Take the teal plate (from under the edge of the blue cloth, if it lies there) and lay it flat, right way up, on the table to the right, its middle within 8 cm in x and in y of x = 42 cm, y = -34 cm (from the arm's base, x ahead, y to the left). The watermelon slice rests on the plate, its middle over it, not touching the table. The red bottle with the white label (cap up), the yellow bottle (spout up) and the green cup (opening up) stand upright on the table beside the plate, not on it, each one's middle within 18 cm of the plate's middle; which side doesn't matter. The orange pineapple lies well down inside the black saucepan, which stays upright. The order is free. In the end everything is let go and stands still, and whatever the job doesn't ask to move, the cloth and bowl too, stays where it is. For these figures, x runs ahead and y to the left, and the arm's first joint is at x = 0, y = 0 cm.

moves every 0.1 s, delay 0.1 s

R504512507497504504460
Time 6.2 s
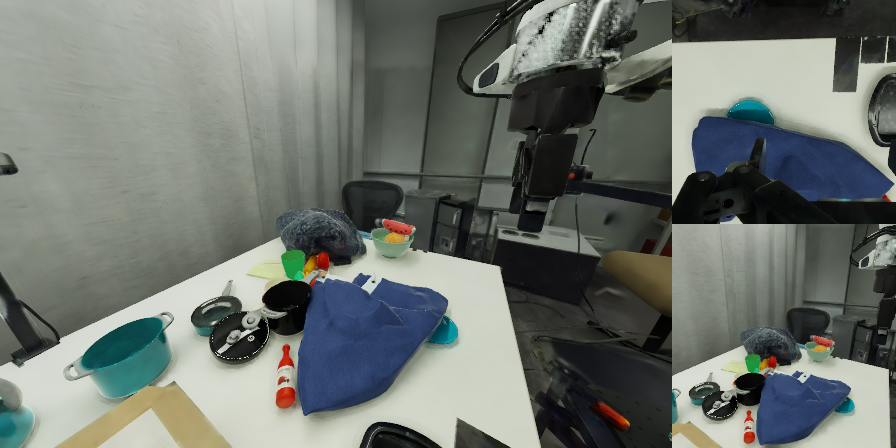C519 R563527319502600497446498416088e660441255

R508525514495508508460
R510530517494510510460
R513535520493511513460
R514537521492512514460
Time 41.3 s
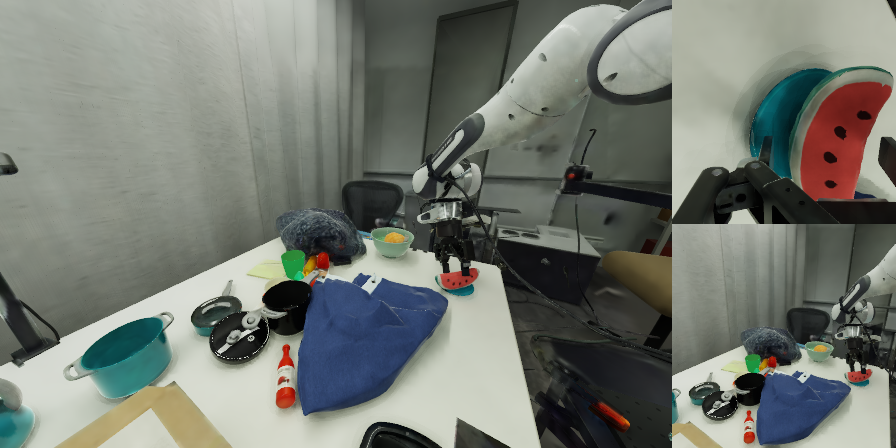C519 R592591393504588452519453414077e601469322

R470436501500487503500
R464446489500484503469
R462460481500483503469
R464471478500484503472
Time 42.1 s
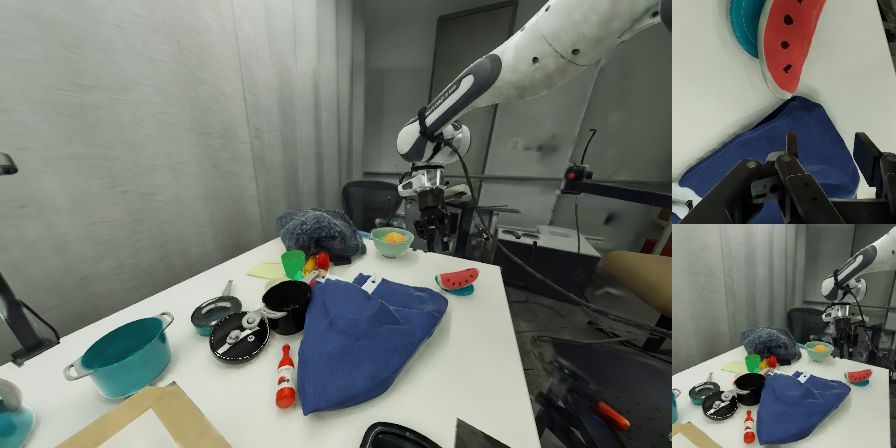C519 R570569385506588454544456422045e601460313

R477497482500488502500
R475497481501488502500
R473499481501487502500
R469500479501486503500
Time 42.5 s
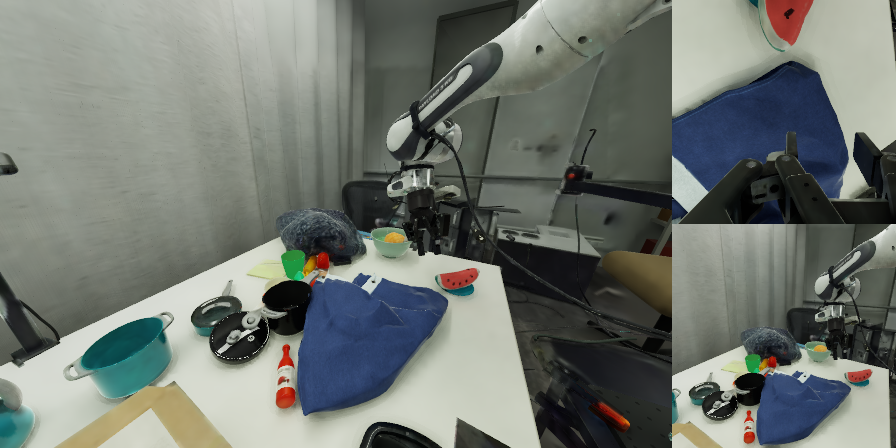C519 R562568379508588453553456427045e600460311

R476501485502489502500
R474502486502489502500
R472502485502488503500
R468503483502487504500
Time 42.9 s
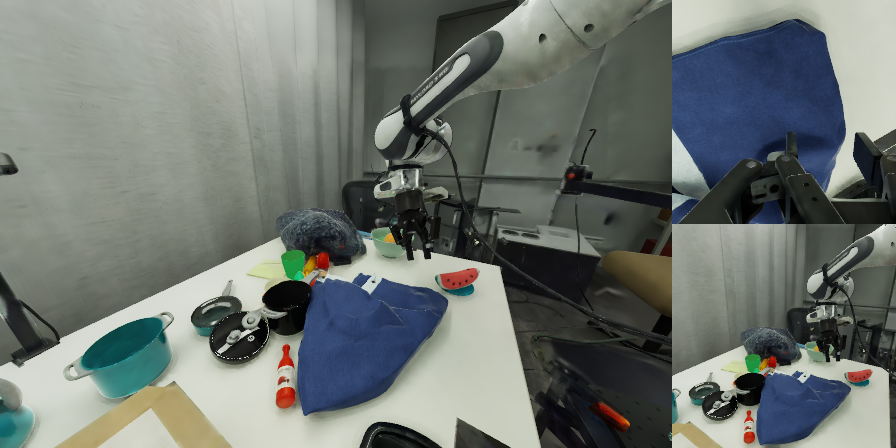C519 R551568371510588453563458435045e598459308

R474502488503489503500
R472502488503489503500
R470502487503488503500
R466502485502486504500
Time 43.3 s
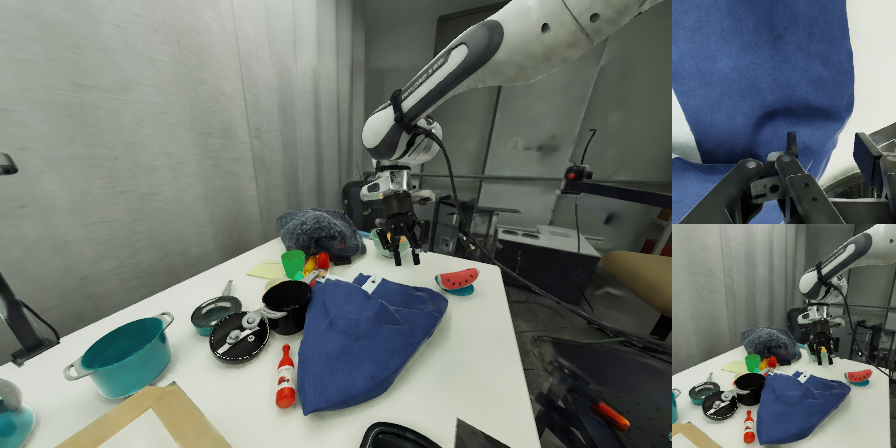C519 R543568365511588454570460441045e597459306

R472502490503489503500
R470502491503488503500
R467502491503488503500
R462502488503486504500
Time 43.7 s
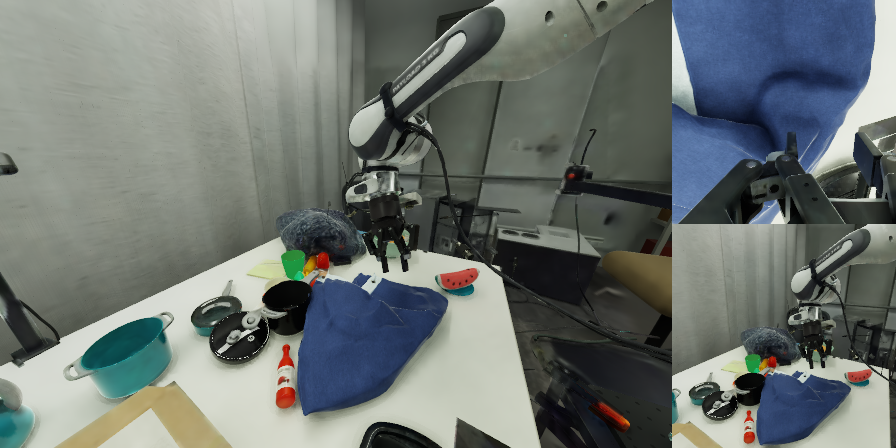C519 R533567358512589456578463449045e595459304

R469503493503489503500
R467505493503488503500
R465507493502488503500
R460508491502487504500
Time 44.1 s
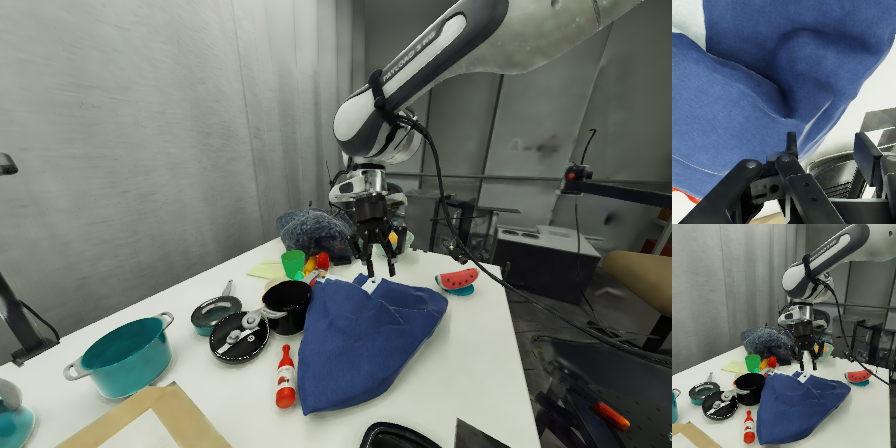C519 R523566350513589457585468459045e592460302

R466509496502489503500
R464510495503488503500
R462510494503487503500
R457509491503486503500
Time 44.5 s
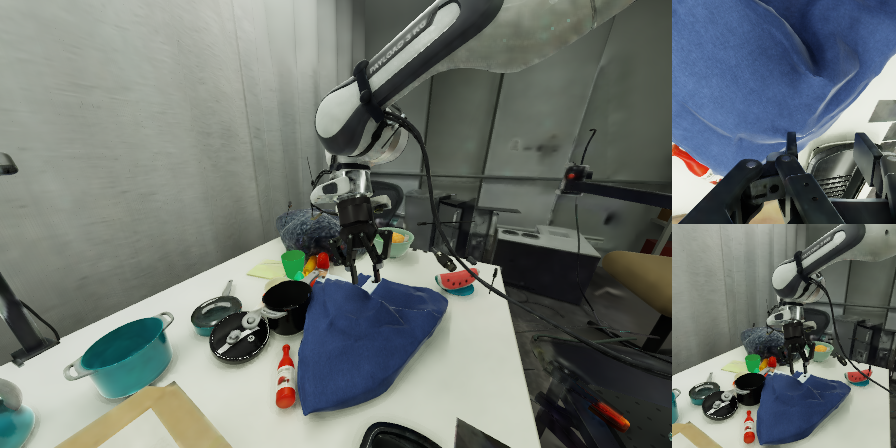C519 R515566345514590458590471467045e590461301

R464509495503489503500
R463509494502489503500
R461509493502488503500
R457509491502487504500
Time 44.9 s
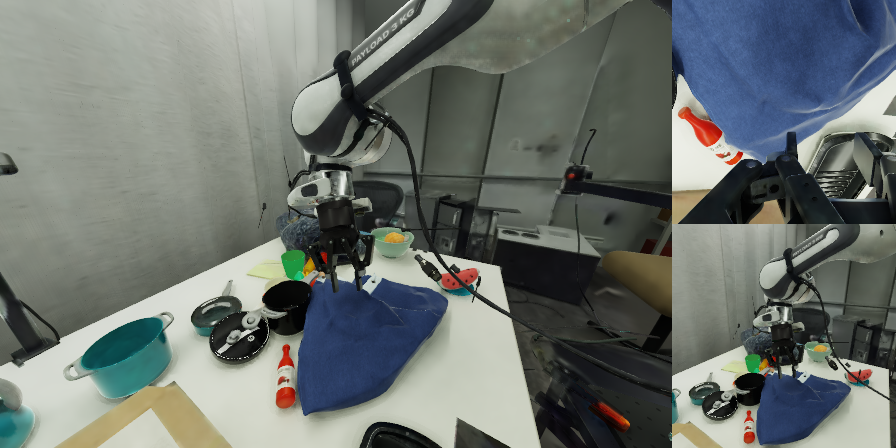C519 R503566338514591461594476478045e586465300

R464509494502489502500
R463511492502488502500
R462513491501487503500
R458514488501486503500
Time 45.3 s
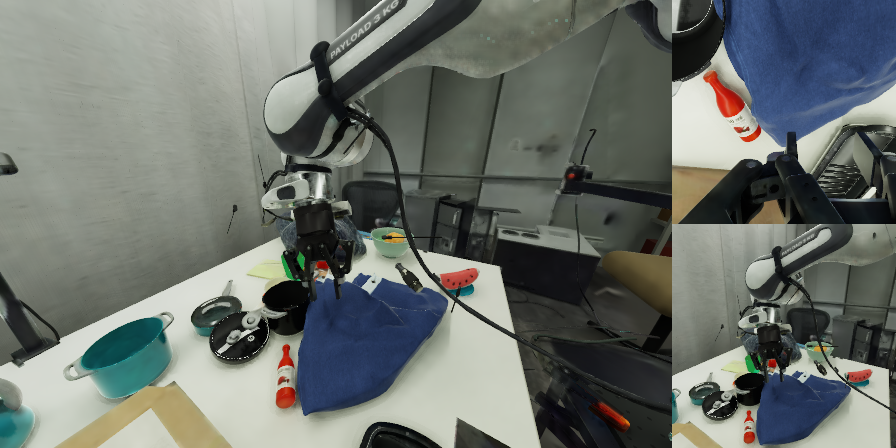C519 R493567332514592463597480488045e581469299

R466513493501489502500
R466517493501488502500
R465521492501487502500
R463524491501486503500
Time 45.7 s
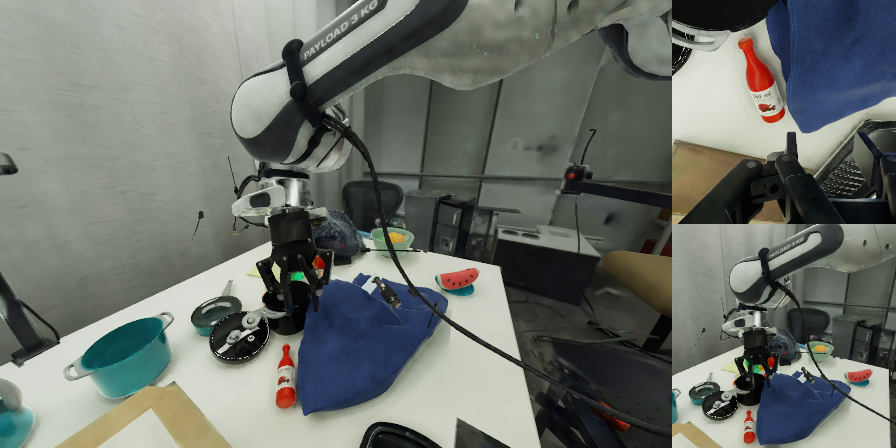C519 R484569327515592464599483498045e577474298

R468523494501489502500
R476527498501489502500
R484529504501490502500
R489529507500491502500
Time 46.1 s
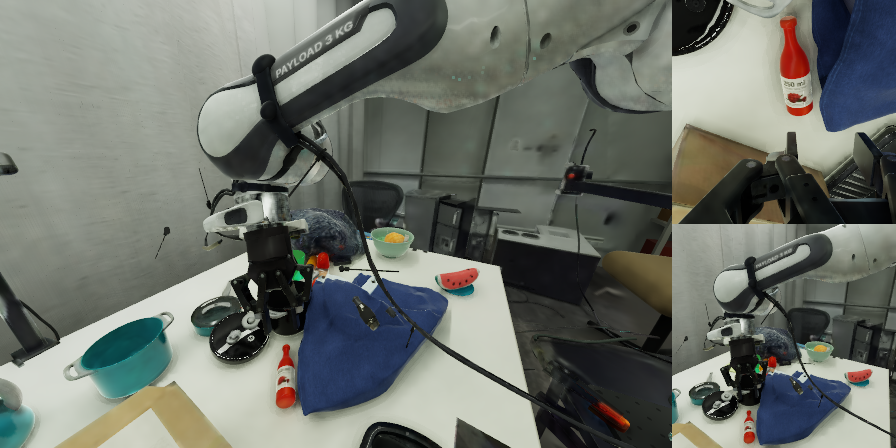C519 R478575323516593466599486509045e572481298

R491527508501493502500
R490524508501494503500
R490521508501495503500
R490519507501495503500
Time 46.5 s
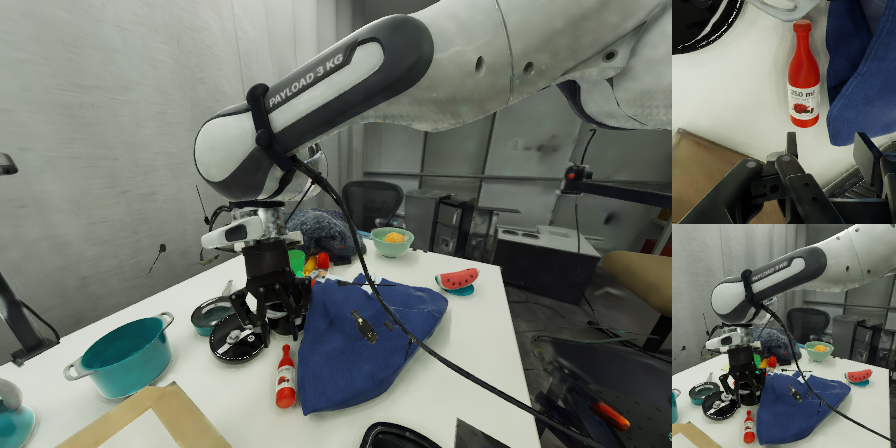C519 R477580323517593466598487514045e571484298

R490518507501495502500
R491518507501496502500
R490519508502496502500
R491516508502497502500
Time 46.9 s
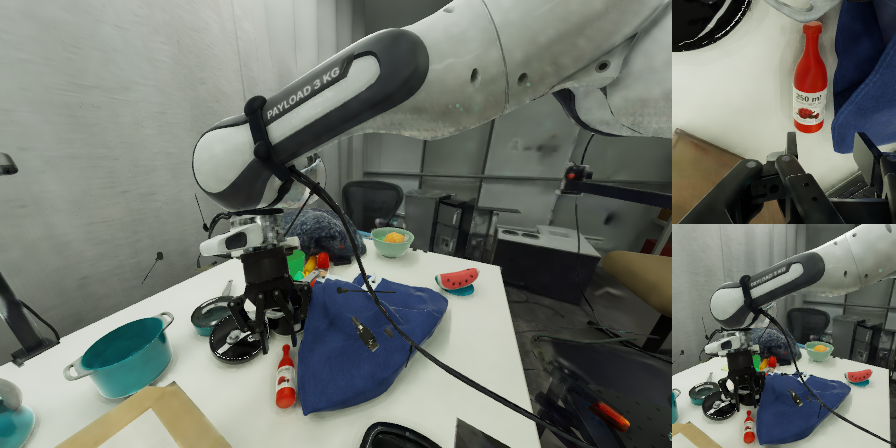C519 R477582322517593467598488518045e570485298

R492514508502498502500
R492511508
R493509508
R493509508
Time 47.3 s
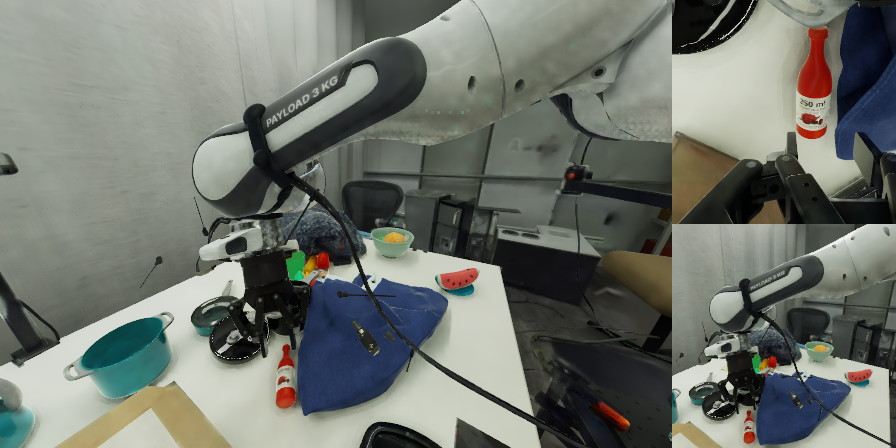C519 R476583322517593467598489518045e570486299

R493509508
R494508507
R495507505
R497504504
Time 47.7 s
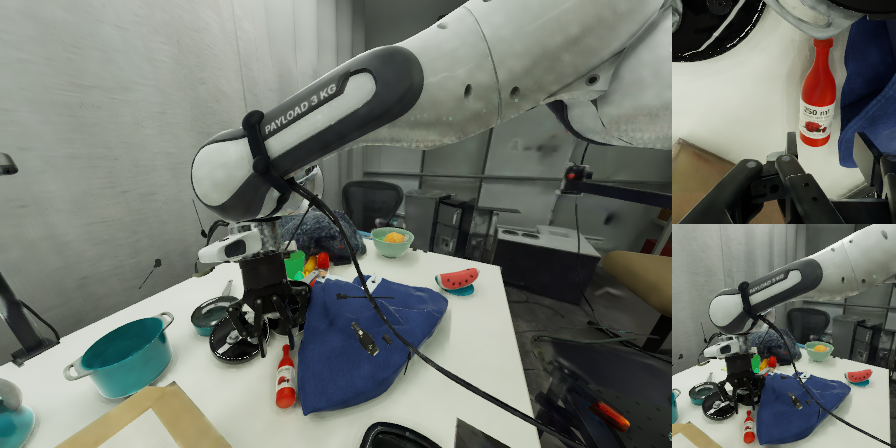C519 R475585324517594469598489519045e570487299

R498501502
hold
R500498499
R501498498
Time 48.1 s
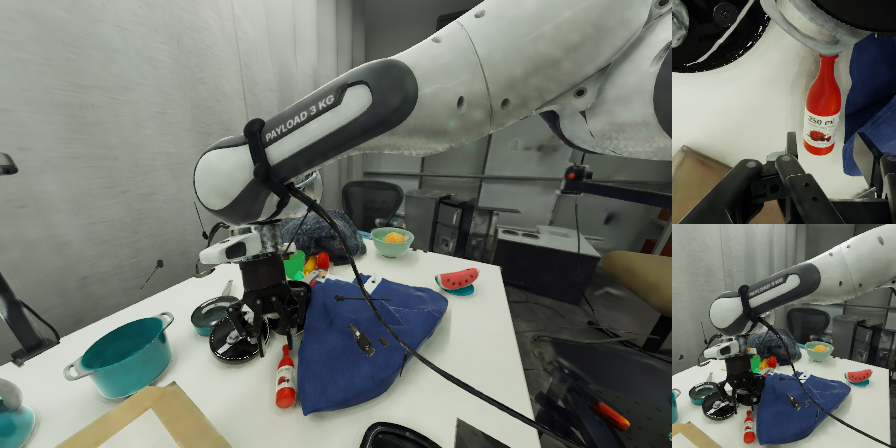C519 R474586325516594469598490519045e569489300

R502499498
R503499499
R503499499
R503499499
R503499499
R503499499
R503499499
R503499499
R503499499
R503499499
R502499499
R502499500
R502499500
hold
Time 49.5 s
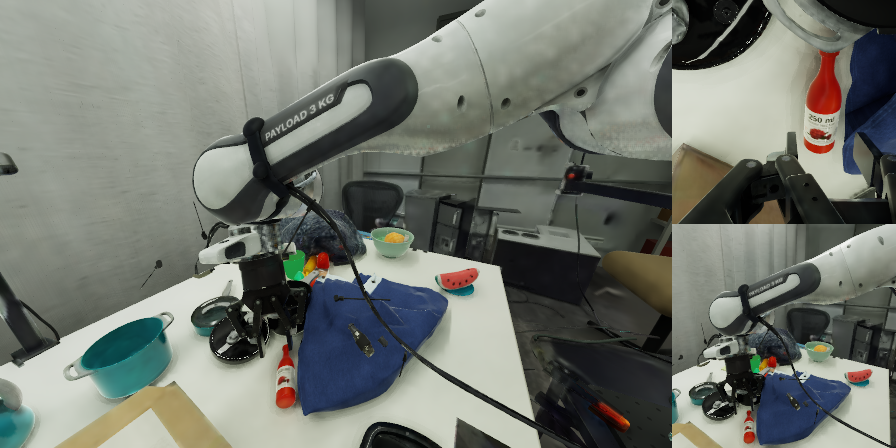C519 R474586324516593468598490519045e569489300

R504513497500499500500
R505527495
R505537494
R503543494500498501500
R500536495
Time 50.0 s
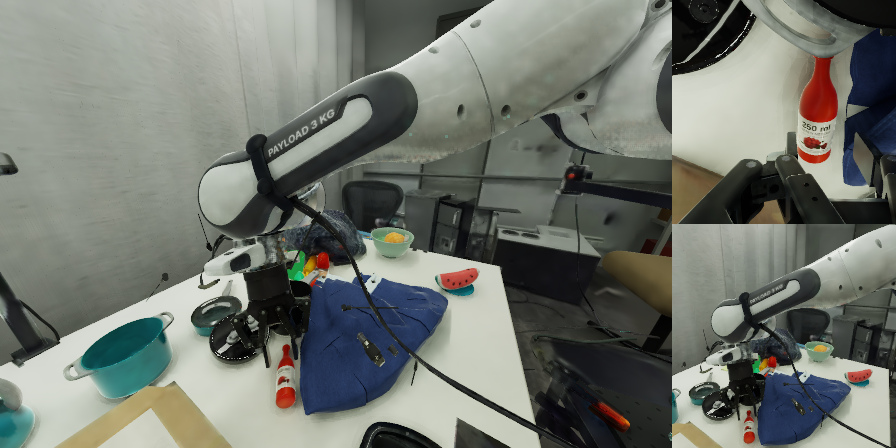C519 R477593323518593468597488520045e569489300

R497529497
R494519500
R492512501
R492509502
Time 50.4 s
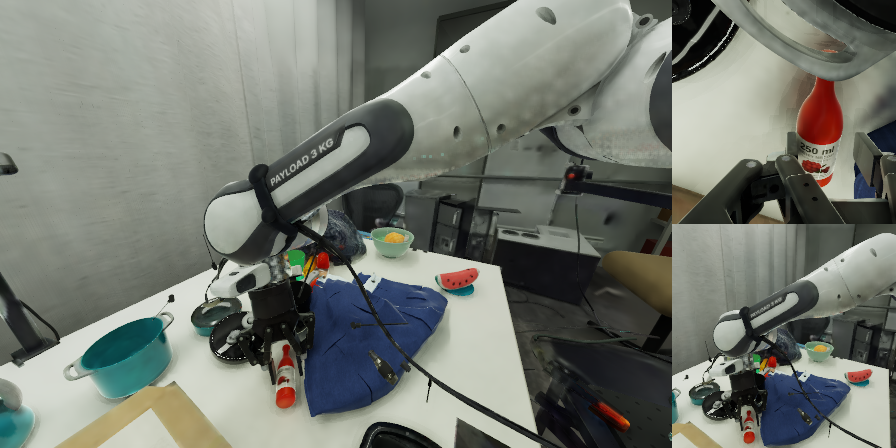C519 R479598321519593468597487521045e568490300

R492509502
R492509501
R492508501
R494508501501500502460
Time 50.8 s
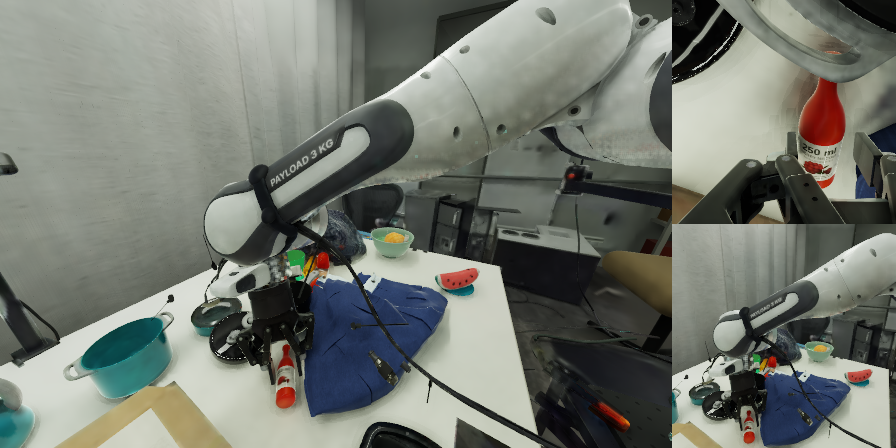C519 R478599322518593468597489521044e568491300

R496507501500500501460
R497505501500500501460
R498502501500500500468
R498502501500500500470
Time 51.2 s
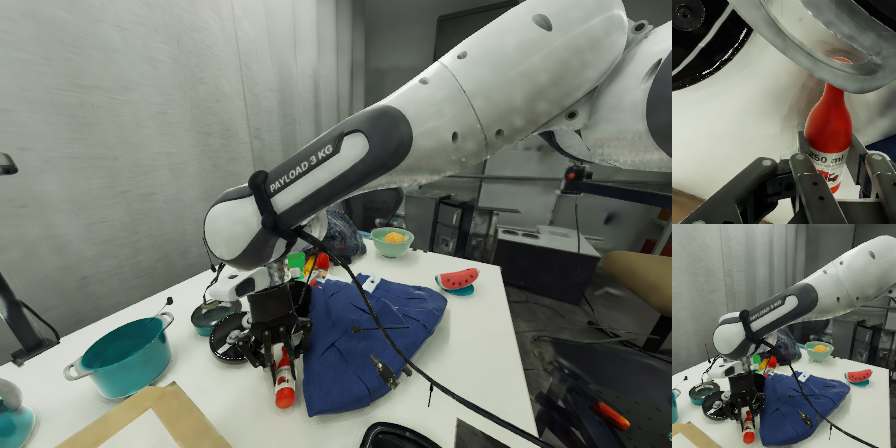C519 R477600322517593469597489521030e568491300

R498502501500500500470
R498502501500500500470
R498502501
R498502501
R498502501
R498502501
R497488500
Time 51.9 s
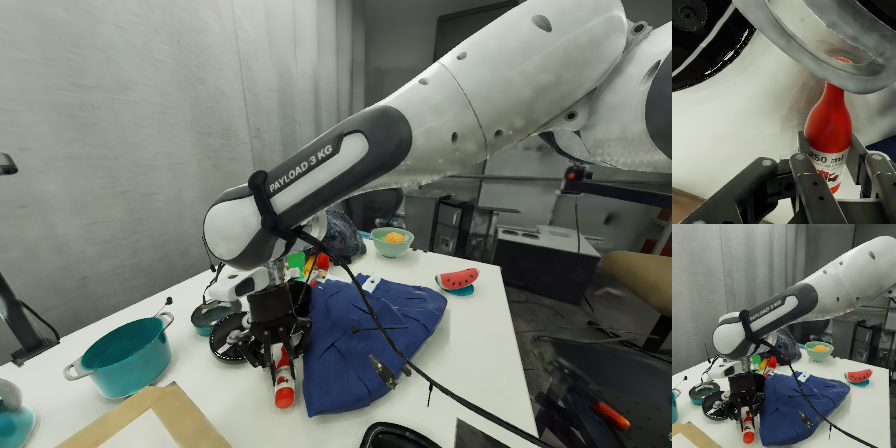C519 R477600322517593469597489521030e568491300

R495474500
R494461499
R495450498
R499457498
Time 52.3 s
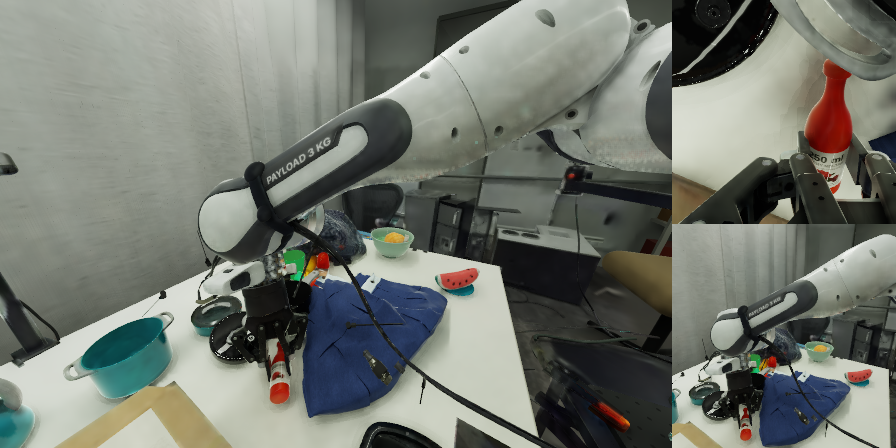C519 R474593322516594469597491523030e568491299

R503467498
R506478497499502497490
R508485497499503497490
R508487497499503497490
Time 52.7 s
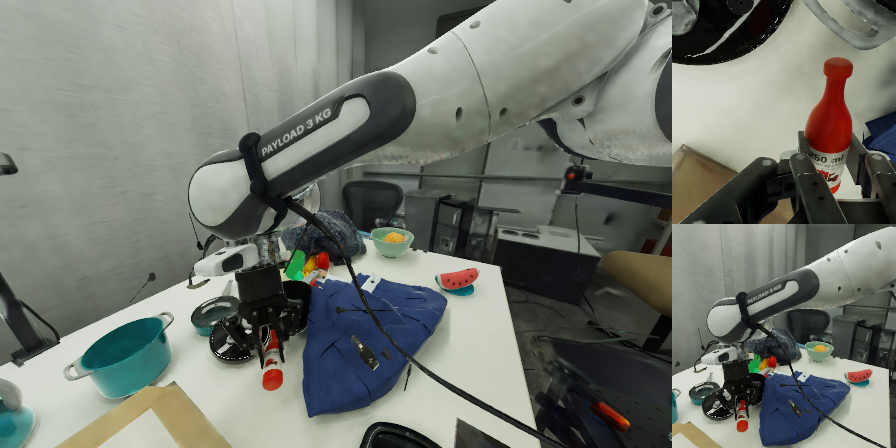C519 R473590322516594469597491523030e569490299

R507487497499502498490
R505489498
R504493498
R503498498
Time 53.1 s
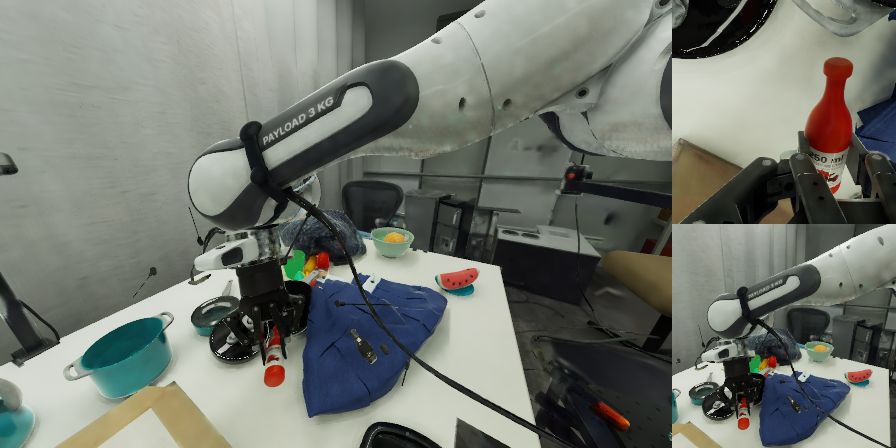C519 R474586322517593468597490521030e569489299

R503501498
R502503499
R501503500
hold
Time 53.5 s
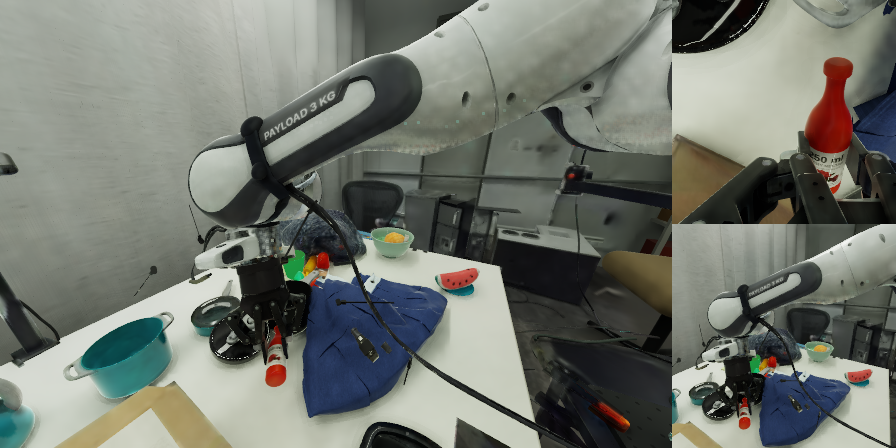C519 R475587321518593468597489521030e569488299

hold
R498500501
R498500501
R498500501
R498500501
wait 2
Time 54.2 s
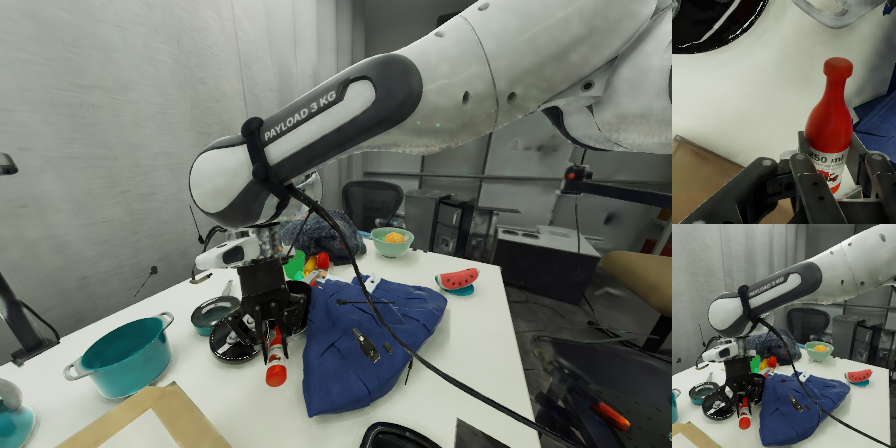C519 R475586321517593468597489521030e570487299

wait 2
R517487506507503498490
R534474513514507496490
R545467515517509494490
R552464514518510494490
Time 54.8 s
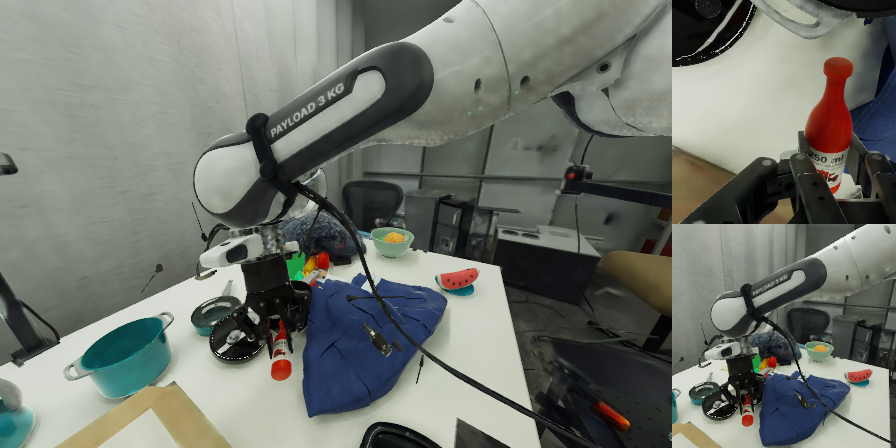C519 R481582326518596478598484514030e574478297

R551468512517509494490
R553476512516509494490
R553482513516510494490
R551487514516510495490
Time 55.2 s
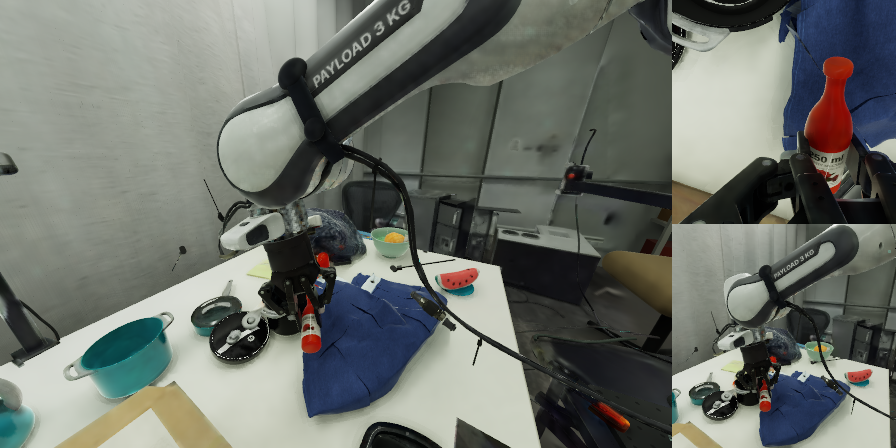C519 R495574330523597492597477503030e582465291

R550490515516510495490
R550492516516510496490
R550493516516509496490
R550494516516509496490
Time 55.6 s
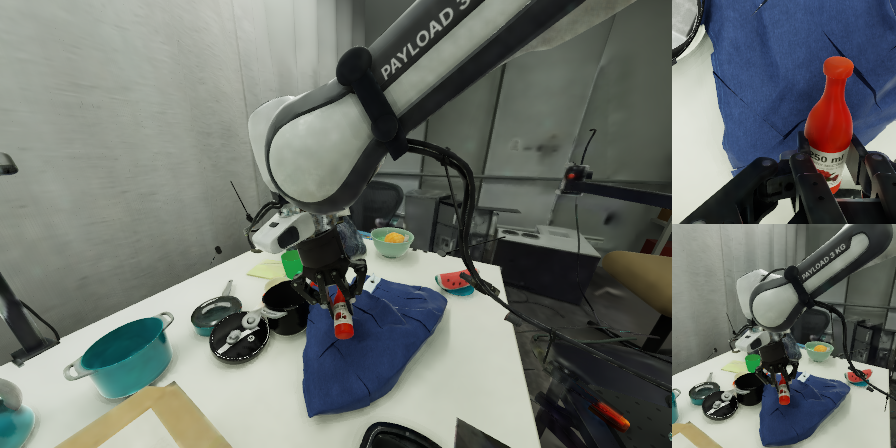C519 R508573334528596504596472493030e588457288

R549494516516510497490
R548495516516510497490
R534495512511507498490
R534495512511507498490
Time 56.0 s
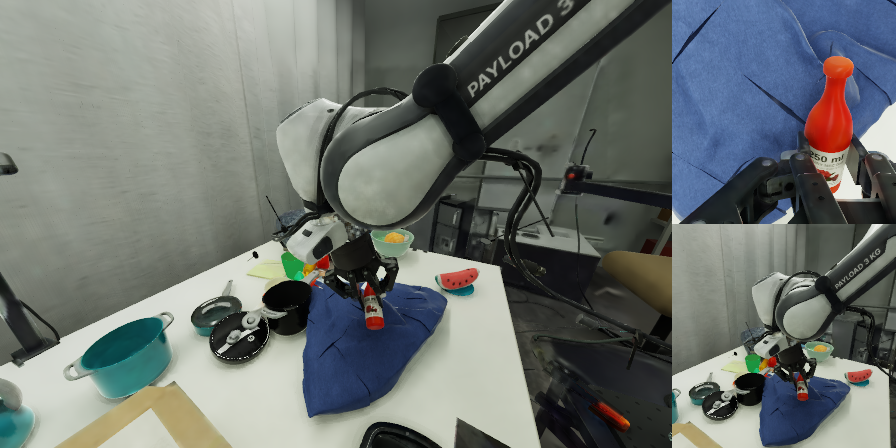C519 R522572339533593515593469482030e595452285

R535494515513508498490
R540494518515509498490
R530495513511507499490
R531494513512507499490
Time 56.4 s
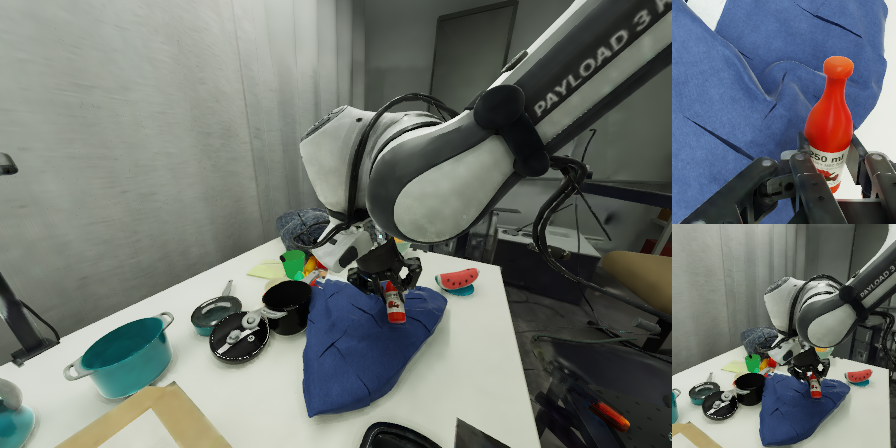C519 R533572343538589524591468473030e599449283

R534494515513508499490
R539493518515509498490
R529494514511507499490
R530494515512507499490
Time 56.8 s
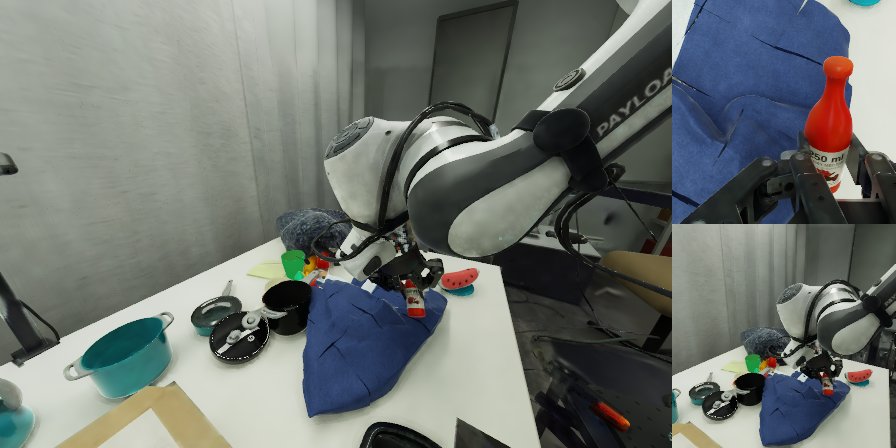C519 R545572346543585532588469464030e603446283

R532493517513508499490
R538493519515509498490
R529493515512508499490
R531492516512508498490
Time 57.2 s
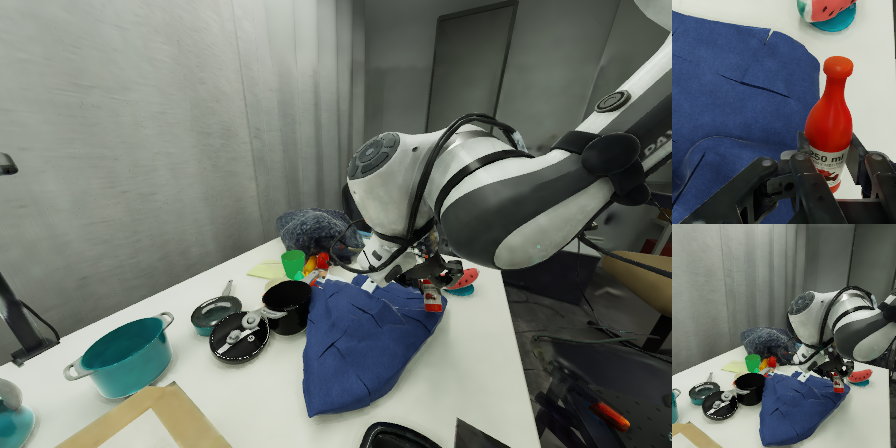C519 R555573350548579538585471456030e606445282

R533491517514508498490
R540490520516509497490
R531490516512508497490
R532489516513508497490
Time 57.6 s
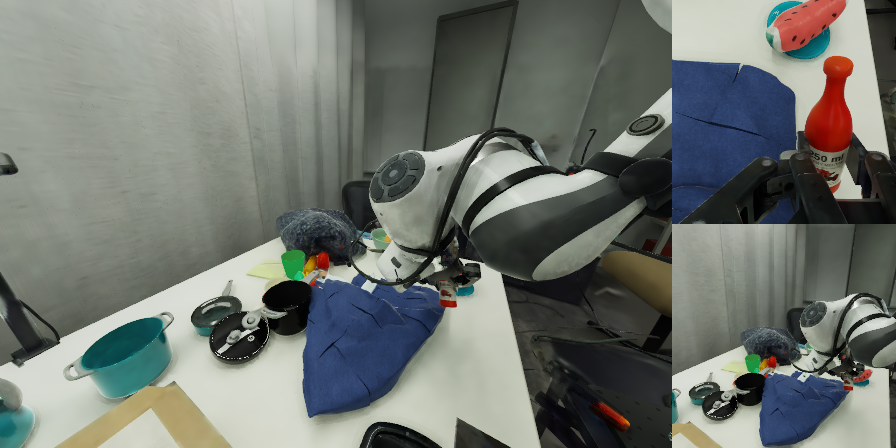C519 R566573354552573544581474448030e609444283

R535488518514509497490
R541488521517510496490
R531489517513508497490
R532490518513508497490
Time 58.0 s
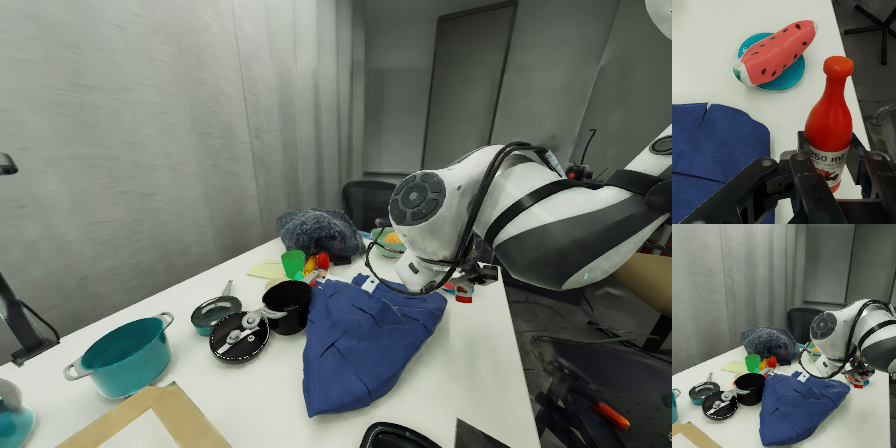C519 R577573357557566549577477440030e610443283

R535490519515509497490
R541491522517510496490
R531491519513508497490
R531495520514508497490
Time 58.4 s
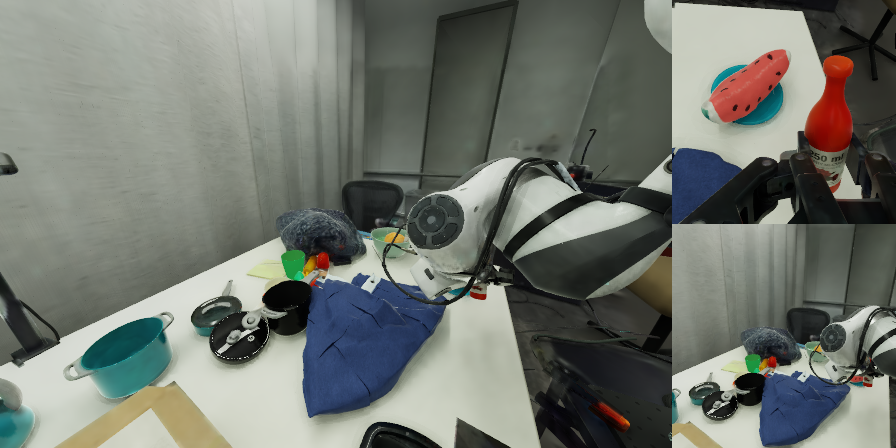C519 R587573360563558552572482434030e610443284

R533499522516509497490
R539502525518510495490
R530502522514508496490
R526511522516509495490
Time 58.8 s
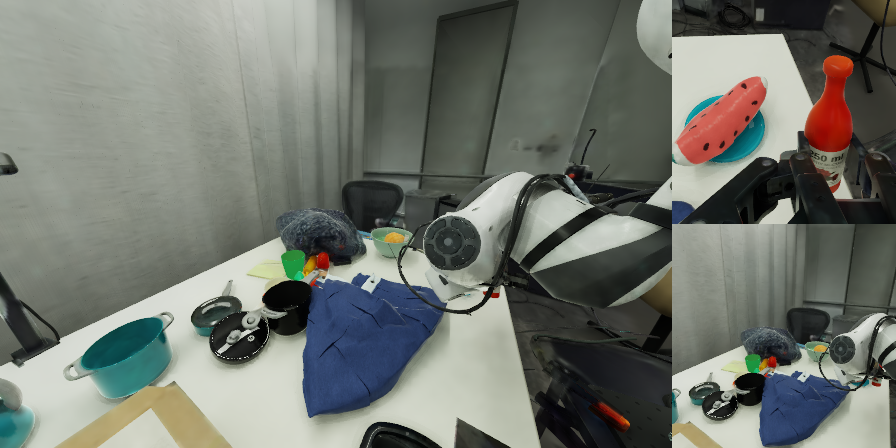C519 R598575363567550554568488427030e608445285

R521516522517509495490
R519520522518509494490
R511522521516507494490
R503521521513505495490
